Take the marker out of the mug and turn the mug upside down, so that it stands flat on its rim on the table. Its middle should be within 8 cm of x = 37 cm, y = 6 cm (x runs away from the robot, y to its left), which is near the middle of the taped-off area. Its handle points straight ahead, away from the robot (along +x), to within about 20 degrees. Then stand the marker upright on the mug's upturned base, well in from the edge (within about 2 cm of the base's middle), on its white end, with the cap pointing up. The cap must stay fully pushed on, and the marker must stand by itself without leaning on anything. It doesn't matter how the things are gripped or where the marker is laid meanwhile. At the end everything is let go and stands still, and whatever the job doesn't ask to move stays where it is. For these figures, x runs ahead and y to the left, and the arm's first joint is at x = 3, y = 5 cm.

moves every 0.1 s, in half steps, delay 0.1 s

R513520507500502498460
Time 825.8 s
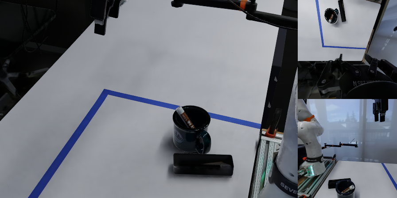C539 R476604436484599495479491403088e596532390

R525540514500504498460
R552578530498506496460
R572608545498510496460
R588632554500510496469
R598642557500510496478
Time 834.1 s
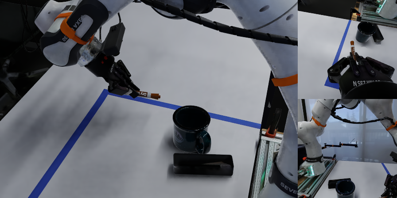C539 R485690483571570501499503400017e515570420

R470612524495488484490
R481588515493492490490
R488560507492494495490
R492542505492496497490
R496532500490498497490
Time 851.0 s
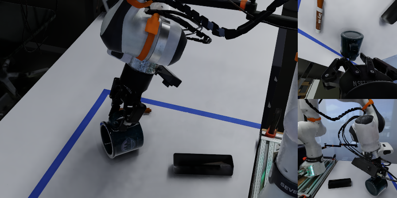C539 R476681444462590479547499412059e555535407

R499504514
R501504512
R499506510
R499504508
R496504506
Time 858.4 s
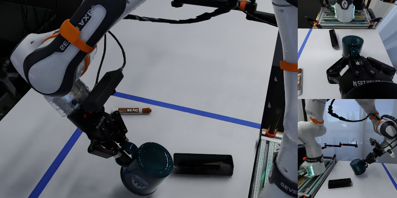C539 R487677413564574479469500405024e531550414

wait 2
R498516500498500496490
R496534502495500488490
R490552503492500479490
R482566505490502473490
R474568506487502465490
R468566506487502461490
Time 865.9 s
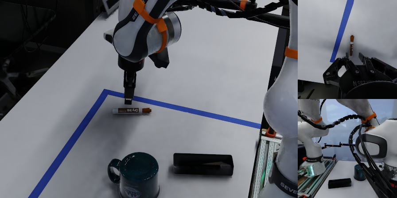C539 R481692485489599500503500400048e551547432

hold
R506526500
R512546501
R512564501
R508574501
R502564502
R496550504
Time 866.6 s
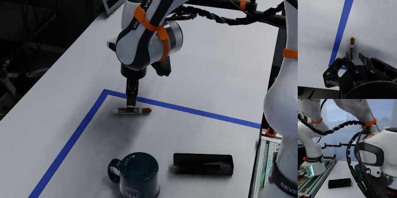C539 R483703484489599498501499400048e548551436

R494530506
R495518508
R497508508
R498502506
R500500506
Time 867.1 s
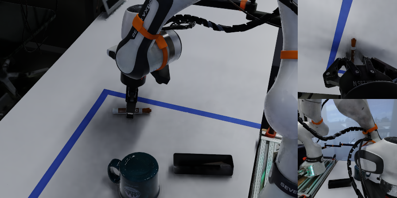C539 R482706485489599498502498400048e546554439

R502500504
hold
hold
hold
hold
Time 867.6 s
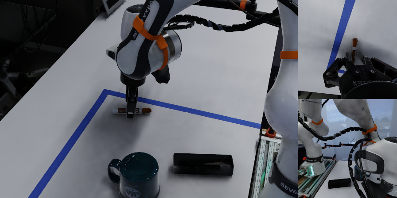C539 R482706485489599500504500400048e546554439

hold
hold
hold
R502500498498500500460
R502500498498500500460
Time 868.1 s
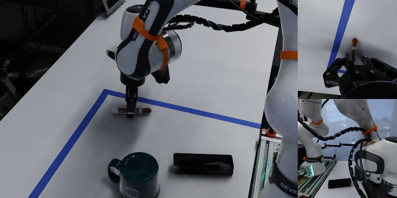C539 R482706485489599500503500400046e546554439

R502500498500500500460
R502500498500500500464
R502500498500500500474
R502500500500500500483
R502500500500500500483
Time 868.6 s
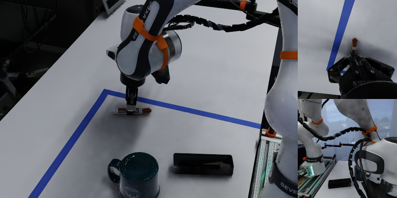C539 R483706485490600500503500400017e546552436

R502500500500500500483
R502476500499500492490
R502452500499500486490
R505414486500498470490
R506378473501496456490
R508368443504490442490
R512372417507486435490
R518390396509484431490
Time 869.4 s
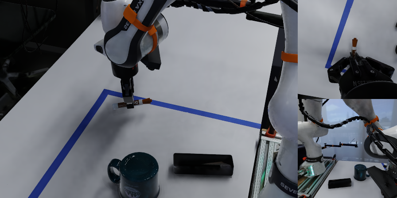C539 R483692478515599500508499400017e544548428

R522406390511482429490
R526418390511482429490
R524422394513482431490
R520426392515482431490
R516428393517482433490
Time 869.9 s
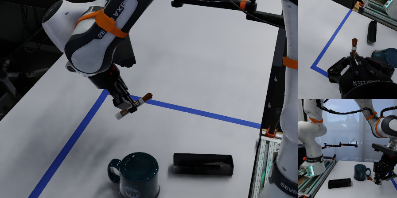C539 R488677455555583511521500402017e537546415

R510434389519482430490
R508438389519482430490
R506442387521482430490
R504444387523480432490
R502448390525482434490
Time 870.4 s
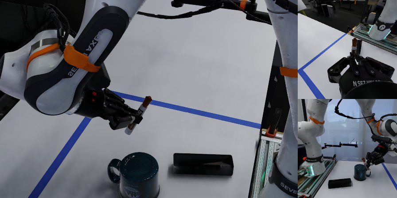C539 R493666432581551529534500406017e526552405

R500450390525482436490
R497462400524484442490
R495472408524486446490
R491506436517492461490
R489534463512498473490
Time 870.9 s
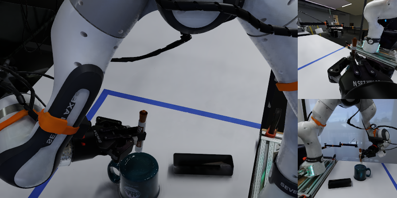C539 R495662413587518545546500411017e513564396

R487540485507502483490
R488530497505506490490
R488512501504506494490
R488500497502504494490
R488490495
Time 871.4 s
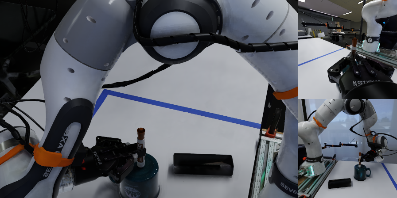C539 R495670412588512546546500411017e507573394

R490486495
R490486495
R492486495
R492486495
R492486495
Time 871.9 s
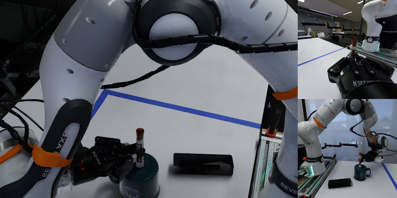C539 R495670412588512546546501411017e507574394

R494488494
R496492494
R498496494
R500498494
R500498496
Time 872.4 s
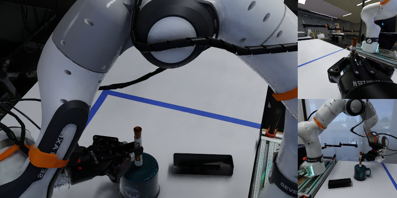C539 R494669412589510545545500411017e506575394

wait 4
R502504500
R502506500
R502510500
R502514500
R502516500
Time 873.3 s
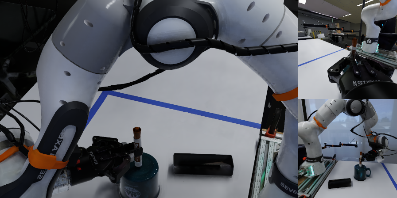C539 R494669412589509545546499411017e506576394

R502518500
R500520500
R500520500
R498520500
R498522500
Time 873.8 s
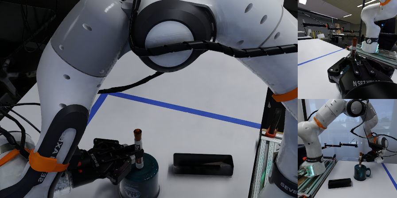C539 R494670411589508545545499411017e505577394

R498520500
R500500500500500500490
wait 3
R500500500500500500540
R500500500500500500540
R500498500500500500540
R500498500500500500533
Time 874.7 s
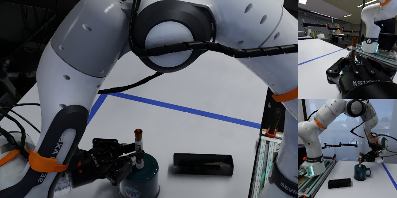C539 R494670411589508545546498411040e505577394

R500498500500500500525
R500498502500500500515
R477492490502500502506
R454488477
R425482461
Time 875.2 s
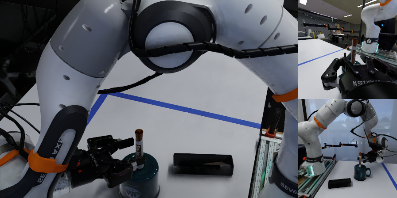C539 R492669411589509546546499411060e505578392

R406480449
R412488452
R425496459
R452508477
R471512490
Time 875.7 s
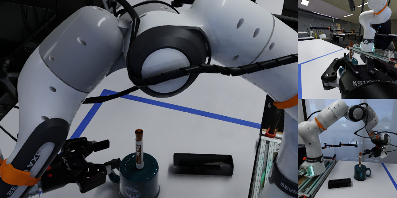C539 R478664402588509547547500412060e502585387

R486514501
R492510505
R496508504
R496506502
R498506502
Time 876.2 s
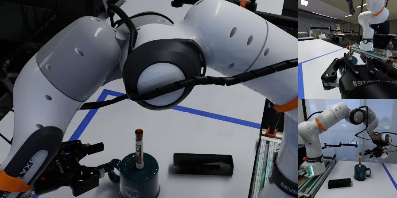C539 R477665402589509546546500411060e501589386

R500504502
hold
hold
hold
hold
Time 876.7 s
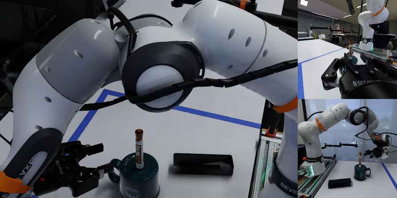C539 R477666403589509545546500411060e501589386

hold
hold
hold
hold
hold
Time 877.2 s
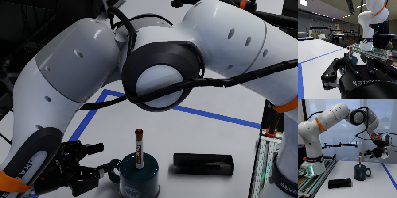C539 R477666403589509545545500411060e501589386

hold
hold
hold
hold
hold
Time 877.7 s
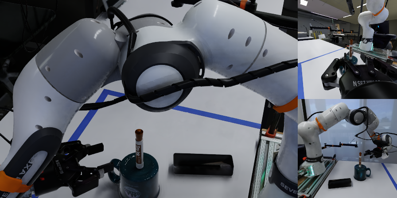C539 R477666403589509545545500411060e501589386

done
